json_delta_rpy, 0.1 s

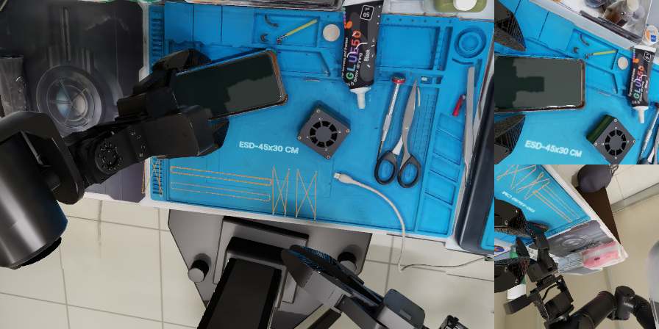R 236 -93 163, 24 91 -34, 26 28 93, 27. L 388 62 18, 21 -37 -90, -91 -41 -4, 84. Camera 537 -91 702, -34 13 -93, 16 -97 -19

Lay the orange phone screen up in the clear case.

{"right": {"grip": 0.30}, "left": {"position": {"x": -0.9, "y": 1.1, "z": 2.9}}}
